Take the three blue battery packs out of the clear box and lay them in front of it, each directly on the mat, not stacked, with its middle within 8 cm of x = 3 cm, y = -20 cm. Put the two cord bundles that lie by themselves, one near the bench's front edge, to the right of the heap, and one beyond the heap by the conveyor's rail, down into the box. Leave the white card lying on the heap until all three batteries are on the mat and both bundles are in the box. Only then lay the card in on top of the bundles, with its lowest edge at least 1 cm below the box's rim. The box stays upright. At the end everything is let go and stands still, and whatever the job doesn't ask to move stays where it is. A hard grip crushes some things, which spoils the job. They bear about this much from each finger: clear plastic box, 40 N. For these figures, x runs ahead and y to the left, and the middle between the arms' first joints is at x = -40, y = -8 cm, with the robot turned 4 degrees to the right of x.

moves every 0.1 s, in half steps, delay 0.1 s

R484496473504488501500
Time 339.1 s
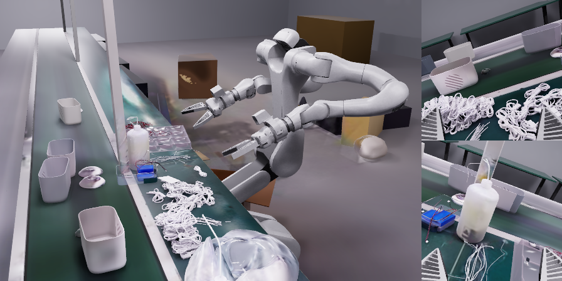C521 R470663756414538467455469584119e629626792 L512659634412535468478530593119e663599634

R469492449510478501500
R464486447511478504500
R460480445509476505500
R459484441511474504500
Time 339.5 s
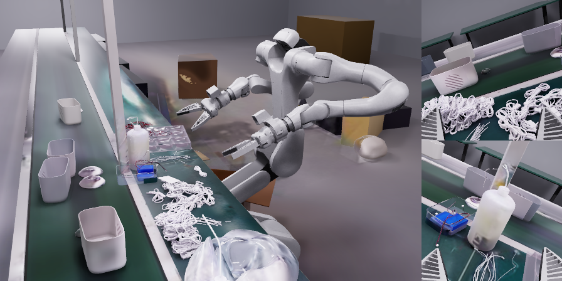C521 R466663747419540457444465575119e618638797 L512659634412535468478530593119e663599634

R461486448511478504500
R460484445511476504500
R457486440511474504500
R458484451509478505500e383548514
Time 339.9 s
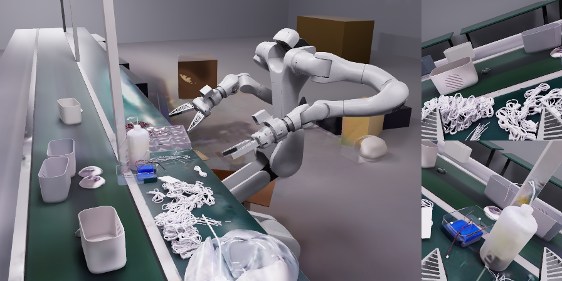C521 R459661735427543446431460561119e597652804 L512659634412535468478530593119e663599634

R459486449512476502500e373538512
R456490444515474501500
R459486454512480502500
R462492452513478498500
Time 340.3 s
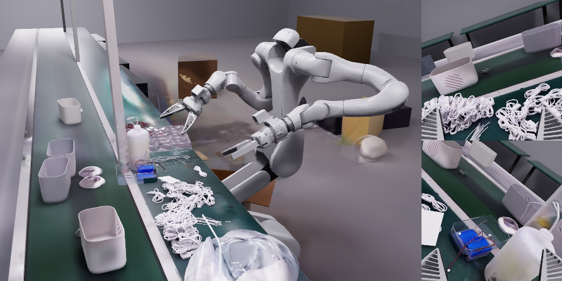C521 R452660724437547438422455544119e571659807 L512659634412535468478530593119e663599634

R464500440517474493500
R467494463513482498500
R465494466516484497500
R471510449523476489500
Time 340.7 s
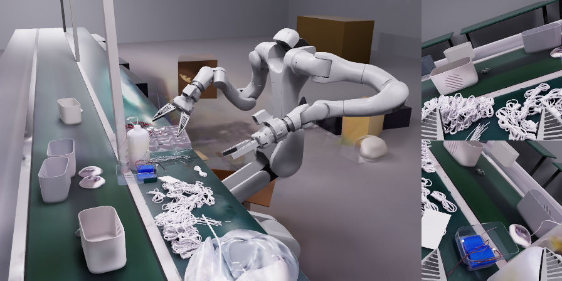C521 R447661715449556435415455527119e545657809 L512659634412535468478530593119e663599634

R458506456526478488500e327426504
R451502464526480488500e337412498
R449504476530484487500
R454502475528486487500
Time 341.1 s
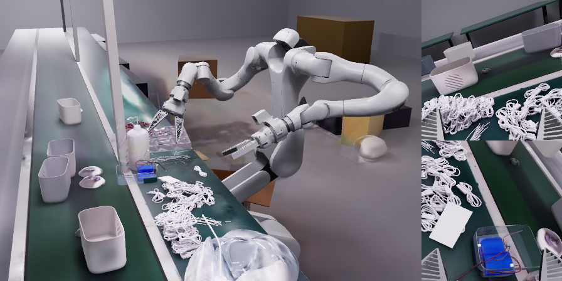C521 R445668704470574439407464503119e517645808 L512659634412535468478530593119e663599634

R456500474526488486500
R461506471529488485500e399402445
R458506470530488487500e407398433
R444498474531492492500
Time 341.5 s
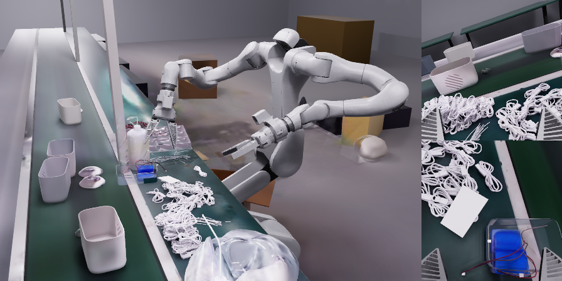C521 R441676699487589456403479486119e496629797 L512659634412535468478530593119e663599634

R447508471532494492500
R447512471534498495500
R442510477529502502500
R449506482523504506500
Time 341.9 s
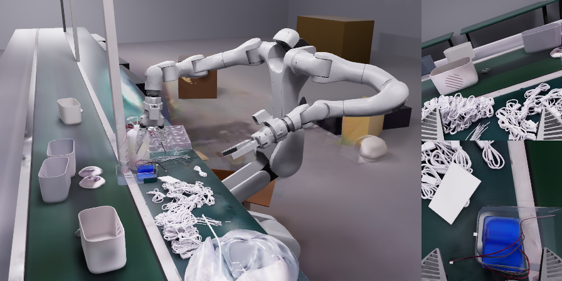C521 R432683697495598480403490480119e485612778 L512659634412535468478530593119e663599634

R465512485520504505500
R481504487512502502500
R486504491509502503500e500472464
R484510498509504505500e500474470
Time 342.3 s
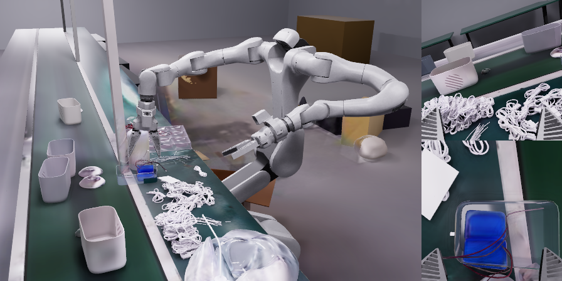C521 R426686695492599493402491481119e484606764 L512659634412535468478530593119e663599634

R475500498508504507500
R481502500507504505500
R488504498505502504500
R489504500505502504500e502482484
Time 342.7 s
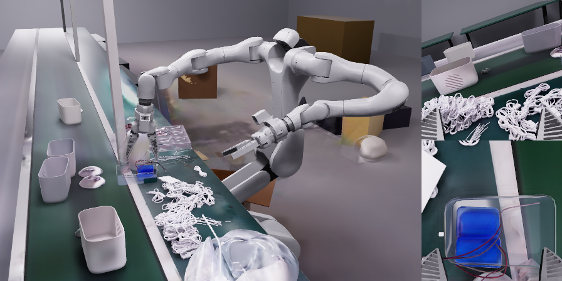C521 R423688695489599498402489484119e485603758 L512659634412535468478530593119e663599634

R489504502505502504500e500478483
R482494496504502506500
R486498497505502504500
R492502497
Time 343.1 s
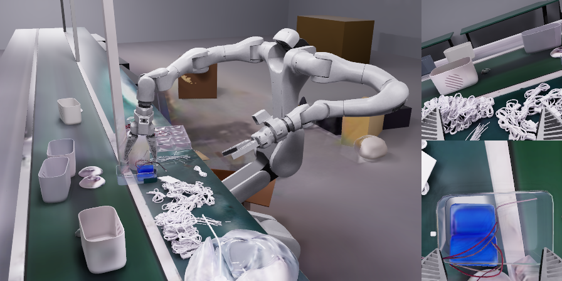C521 R421690696487599502402487485119e486601755 L512659634412535468478530593119e663599634

R496500499e499488496
Re497488503
R492490497
R496494499
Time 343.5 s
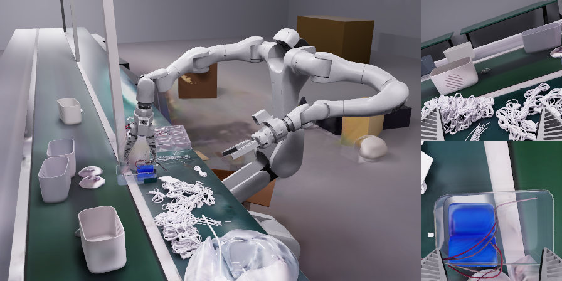C521 R420690696486599503402487485119e486600753 L512659634412535468478530593119e663599634

hold
hold
hold
hold
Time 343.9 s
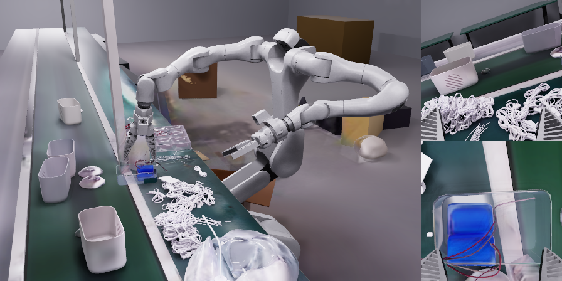C521 R420690696486599503402487485119e486600753 L512659634412535468478530593119e663599634

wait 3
R499514502
R496526505501502498500
R500532506
R505530504
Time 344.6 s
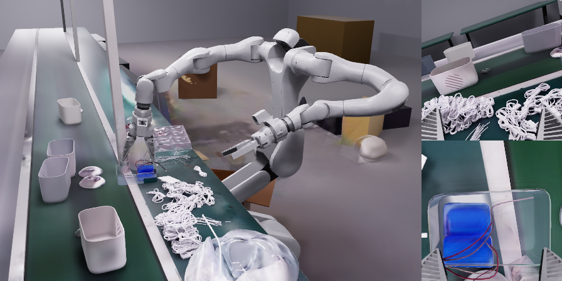C521 R419692696486599503402487486119e487601752 L512659634412535468478530593119e663599634

R508526503
R510526501
R508526501e501500498
R506528502e502500494
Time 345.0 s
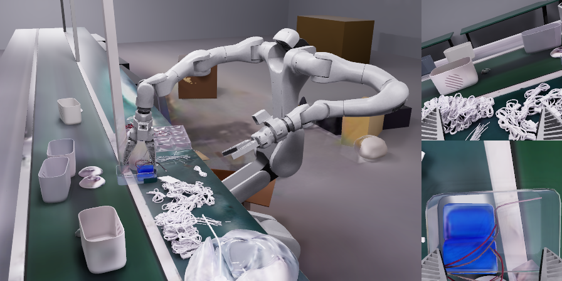C521 R420697697487599504402487486119e488603751 L512659634412535468478530593119e663599634

R490512499
R491512497
R506514502501500496484
R517512506503500492484
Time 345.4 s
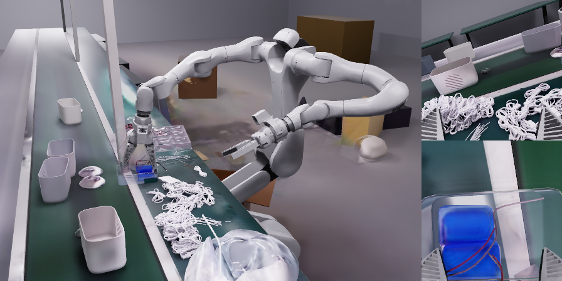C521 R420700696487599503402488486114e489604749 L512659634412535468478530593119e663599634

R519508507503500492478
R520508505503500492485
R513506505502500494468
R505506504501500498476
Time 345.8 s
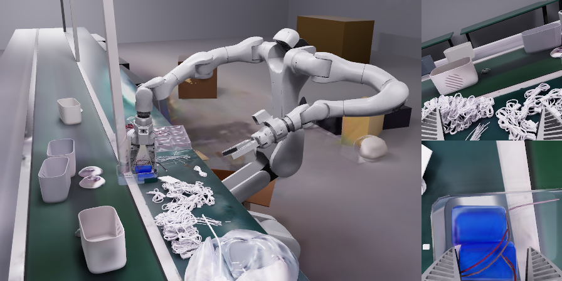C521 R423700697492600504401493486079e490605747 L512659634412535468478530593119e663599634

R501494504500500500489
R501484503500502500489
R503454499500502500489e484458509
R506430494e481442510
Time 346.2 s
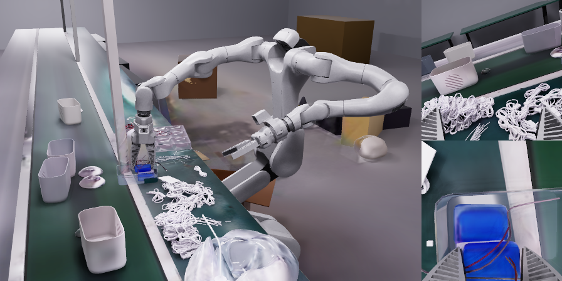C521 R424699697493600504401494485072e489603748 L512659634412535468478530593119e663599634

R492446497
R495480502
R501498504
hold
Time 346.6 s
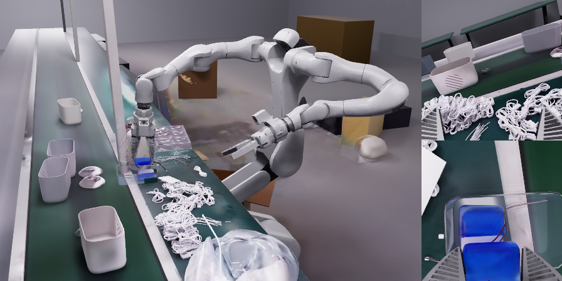C521 R424691696492600504401493485072e486596751 L512659634412535468478530593119e663599634

hold
R525494519
R549488536
R554480547
R527484531
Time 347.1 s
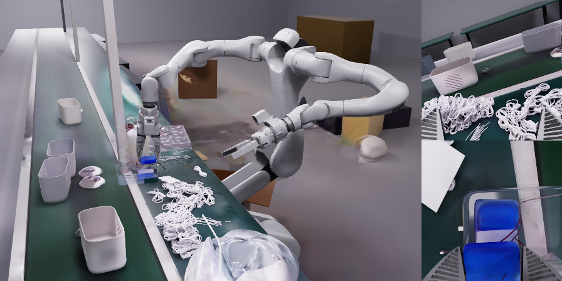C521 R431690700493600504401494485072e483593760 L512659634412535468478530593119e663599634

R528496529
R545502535
R556506545e491488562
R537506534e494486540
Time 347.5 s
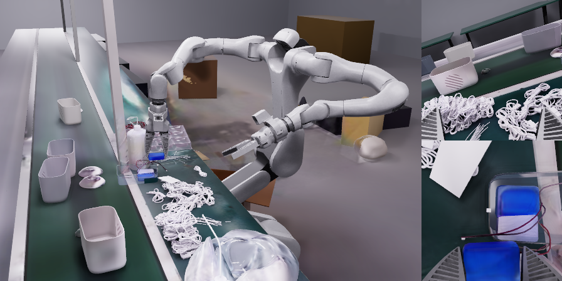C521 R440690707493600504401494486072e480591771 L512659634412535468478530593119e663599634

R530510534
R540520537
R552528540501498498490
R540524531
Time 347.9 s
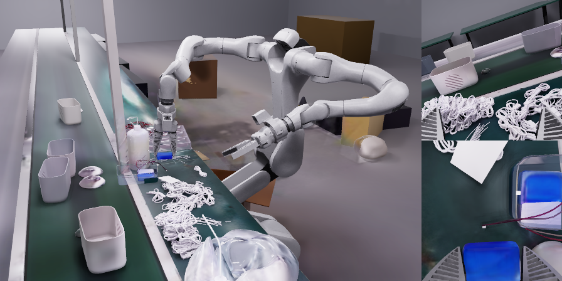C521 R447692714492600504401493485072e480591779 L512659634412535468478530593119e663599634

R524528517
R515534512e501508509
R516536510e500504506
R506524502
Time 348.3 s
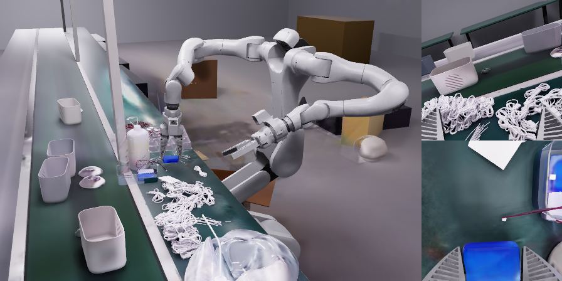C521 R453699719493600505401494485072e480594783 L512659634412535468478530593119e663599634

R504518499
R510520501
R509518499e498490499
R507514498e498482499
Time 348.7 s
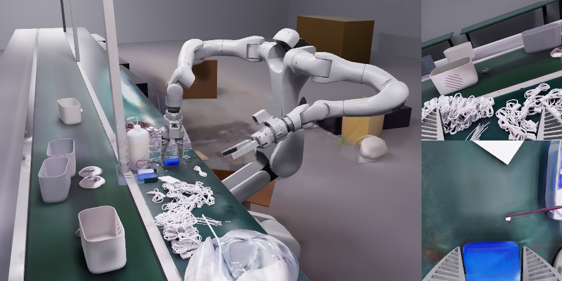C521 R454703720493600505401494485072e480595784 L512659634412535468478530593119e663599634

R492504493
R496504494
R501510498
R504512499e499482497
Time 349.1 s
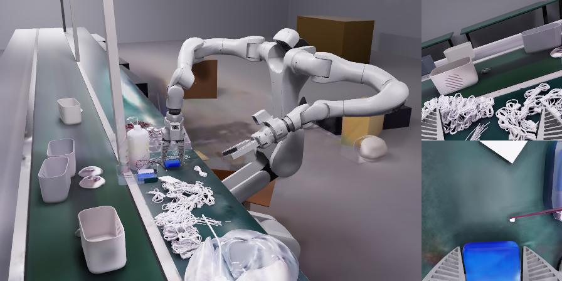C521 R454704720493600505401493485072e480593784 L512659634412535468478530593119e663599634

R505508498e499480497
R493494491
R500500500500500500490
R500500500
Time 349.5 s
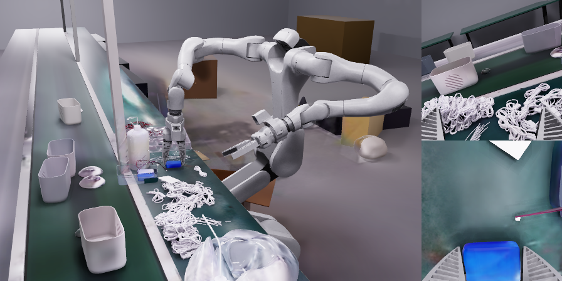C521 R455705721494600505401494485072e480593784 L512659634412535468478530593119e663599634

hold
hold
hold
R498498499500500500514
R498496499500500500513
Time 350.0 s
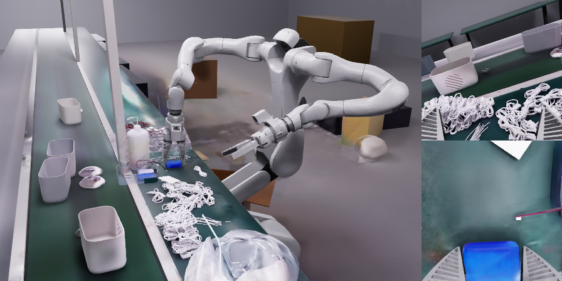C521 R456705721494600505401495485073e480592784 L512659634412535468478530593119e663599634

R490458492499500502510
R483420488499500504500e496432494
R461430471498500506509e496430475
R441454458497498508508
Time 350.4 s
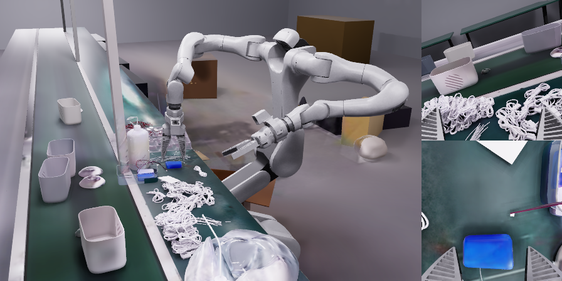C521 R454697720494600505401494486085e480587783 L512659634412535468478530593119e663599634

R447470458499500504504
R444482459499500504509
R437492456499500504509
R442496460499498504505
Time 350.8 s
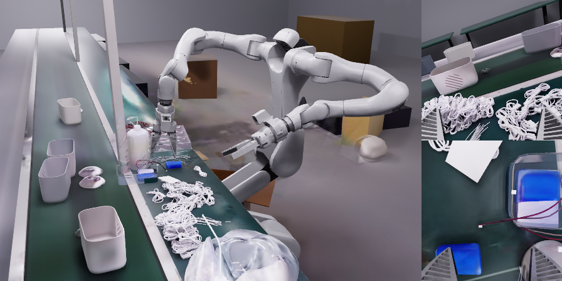C521 R443692712491600505401492486095e480582775 L512659634412535468478530593119e663599634

R444498459499498504509
R446502460499500502508
R450504461499500502505
R471506475
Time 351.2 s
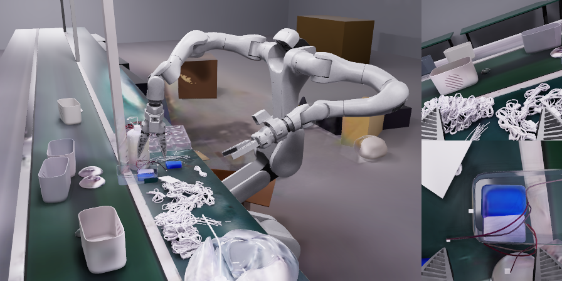C521 R431691704489599504401490486104e481583765 L512659634412535468478530593119e663599634

R479506482499498502516
R474506482501498503515
R474506482501498503508
R483506483
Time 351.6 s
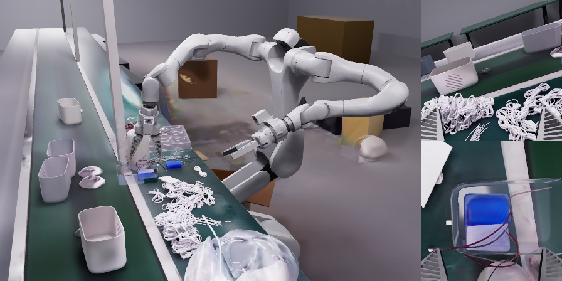C521 R426691700488599504402488486119e482586759 L512659634412535468478530593119e663599634

R485504488
R486504491
R490504492
R492506493
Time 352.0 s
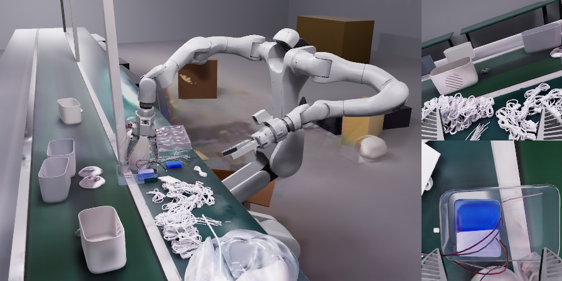C521 R423691698487599504402488486119e484589755 L512659634412535468478530593119e663599634

R491504495
R491504495
R491504495
R495504496
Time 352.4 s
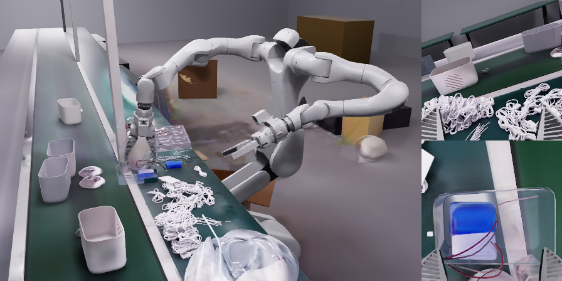C521 R421691697487599504402488486119e485590752 L512659634412535468478530593119e663599634

R498504499
hold
hold
hold
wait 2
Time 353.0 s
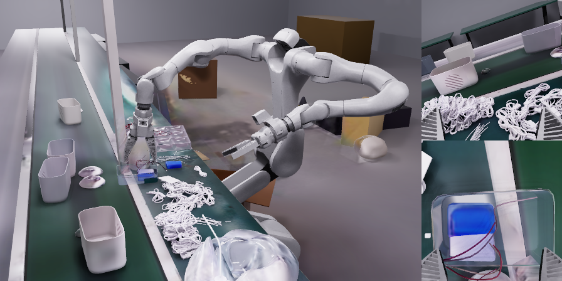C521 R420692696487599504402488486119e486591751 L512659634412535468478530593119e663599634

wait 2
R500516500
R502530501499496502500
R502536501e500518506
R506536500
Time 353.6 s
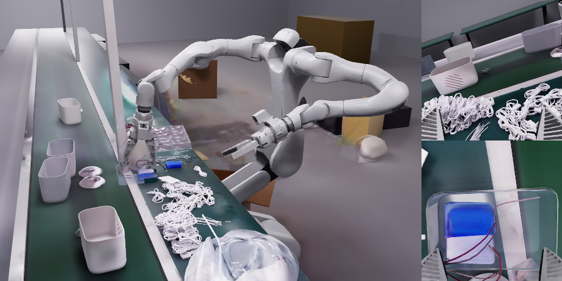C521 R420695697486599504402487484119e486593752 L512659634412535468478530593119e663599634

R504534499
R503532497
R500526494
R498522493
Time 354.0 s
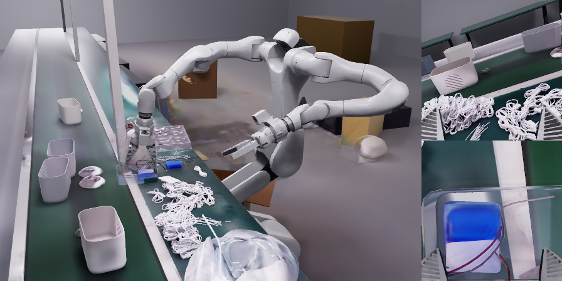C521 R420702697486599504402487484119e487598752 L512659634412535468478530593119e663599634

R499518496
R499514497
R508508501499500496483
R518506502501500492483
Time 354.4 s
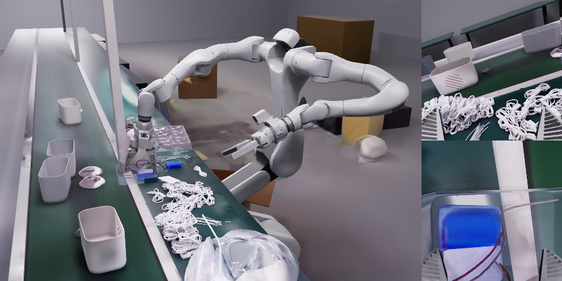C521 R420705697487599503402488484114e488601750 L512659634412535468478530593119e663599634

R520504503501502492478
R520504503501502492486
R512502502502500494468
R503500499500500500475
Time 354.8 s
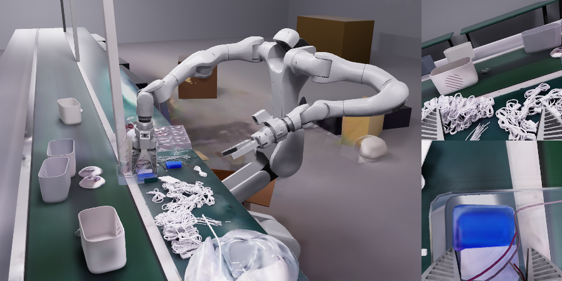C521 R424706698493600504401493485079e489602749 L512659634412535468478530593119e663599634

R504486495500500500488e491482507
R504470495500500500488
R502426488497500501488
R501394492
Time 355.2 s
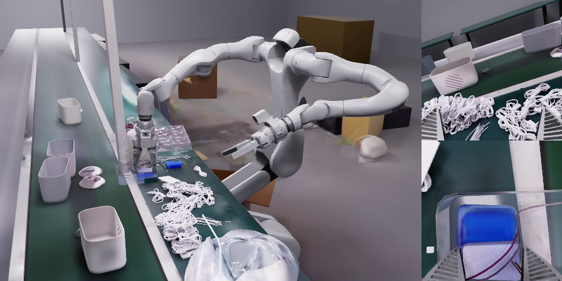C521 R425702697493600505402494483074e488599749 L512659634412535468478530593119e663599634

R496422494e487454512
R496468494e497490501
R499496504
hold
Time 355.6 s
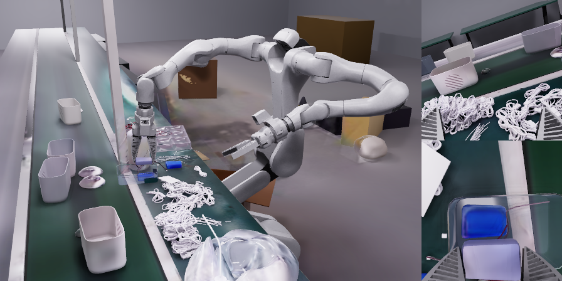C521 R425691696492600504402493484074e485591752 L512659634412535468478530593119e663599634

hold
hold
hold
hold
hold
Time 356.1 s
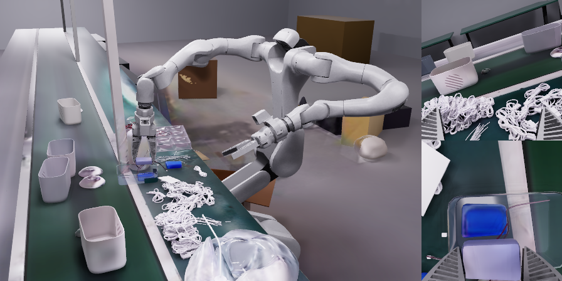C521 R425691697492600504401493484074e485590753 L512659634412535468478530593119e663599634

hold
R530494504
R560488511
R567478515
R534482512
R536494513
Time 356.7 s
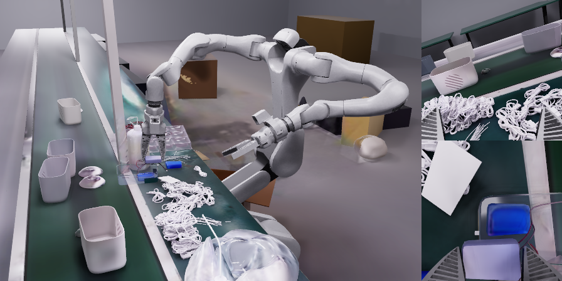C521 R436689699493600504401494484074e482585760 L512659634412535468478530593119e663599634

R555502511
R571506517
R546504514
R546516514
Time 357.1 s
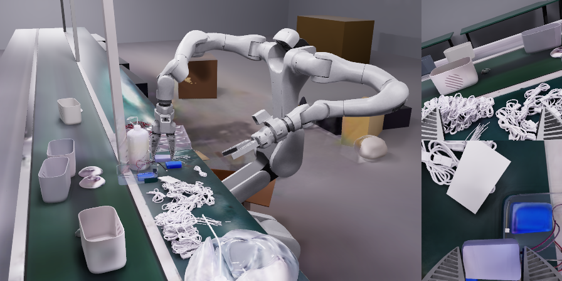C521 R446689701492600504402493484074e481583766 L512659634412535468478530593119e663599634

R557526514
R566532517
R548524515e499500510
R530532511e499492502
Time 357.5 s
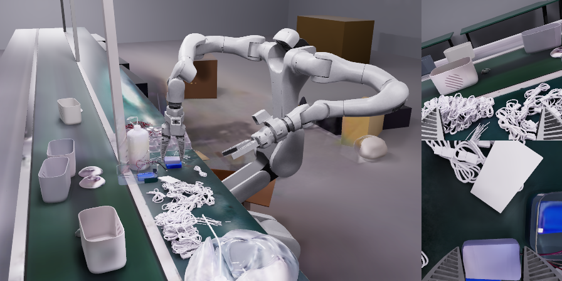C521 R457694704493600504401493485074e480587769 L512659634412535468478530593119e663599634

R508526496
R510528495
R516530497
R514524496e500490494
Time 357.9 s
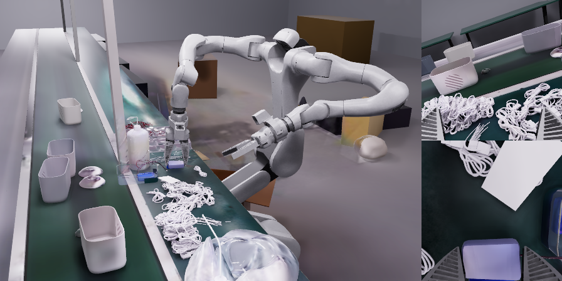C521 R459699705492600505401493485074e480587770 L512659634412535468478530593119e663599634

R512518496e500478494
R496504488
R497506490
R501510496
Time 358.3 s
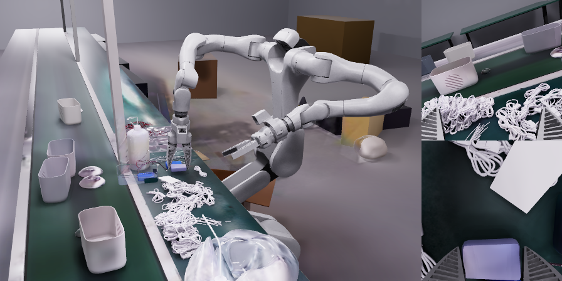C521 R462703705492600504401493484074e480586769 L512659634412535468478530593119e663599634

R505514498e501480492
R507514498e501474490
R493498485
R495498490
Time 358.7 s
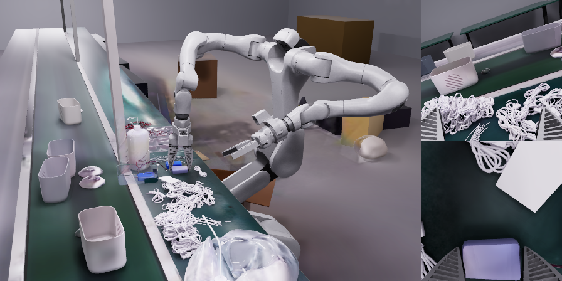C521 R463705706493600505401494484074e480584768 L512659634412535468478530593119e663599634

R496500494
R498500495
R498498495
R498498495
R497500497
